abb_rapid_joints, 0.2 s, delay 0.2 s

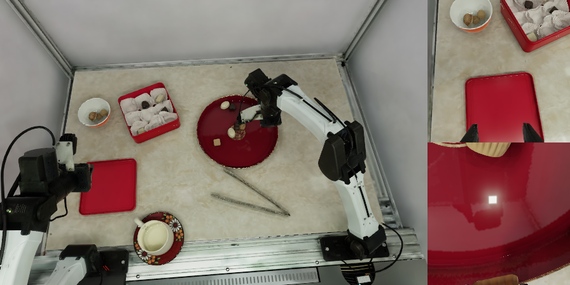R joints 30 140 126 -72 12 -63, 442 -185 61, 16 -15 -98, 99 6 15, 30. L joints -4 50 51 -52 0 0, 246 386 207, 62 -3 -79, -6 -100 0, 36. Camera -10 37 927, 40 -2 -92, -6 -100 0
T_ROB_R: MoveAbsJ [29.6,140.0,126.1,-72.4,12.3,-63.3], vmax, fine, tool0;
T_ROB_R: g_MoveTo 30.0;
T_ROB_L: MoveAbsJ [-3.6,50.4,51.0,-52.4,0.2,0.0], vmax, fine, tool0;
T_ROB_L: g_MoveTo 36.5;

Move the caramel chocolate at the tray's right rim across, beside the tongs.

T_ROB_R: MoveAbsJ [37.9,139.4,135.2,-84.7,11.0,-59.5], vmax, fine, tool0;
T_ROB_R: g_MoveTo 27.2;
T_ROB_L: g_MoveTo 36.0;
